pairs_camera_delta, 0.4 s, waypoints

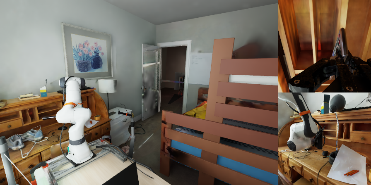R -954 290 1594, -91 -6 42, 2 98 18, 11. Camera 971, 0 -98 -21

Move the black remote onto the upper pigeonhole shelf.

position x=+11 y=-94 z=-23 rotation rx=+2.0 ry=+0.0 rz=+1.2 grip=-10
